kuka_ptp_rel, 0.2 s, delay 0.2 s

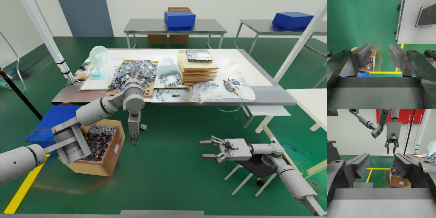R joints 99 -76 -77 -66 109 92 -102, 438 -182 257, -2 100 -1, 100 2 1, 54. L joints 30 96 -43 -78 -44 118 13, 519 143 208, 1 10 -100, -100 0 -1, 40. Torso joints 11. Base. Camera 105 2 851, 71 0 -71, 1 -100 1

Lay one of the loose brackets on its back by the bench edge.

R: GRIP(53.8)
L: GRIP(39.8)
SET_base({forward 9.6, left 0.0, turn_left 0.00})
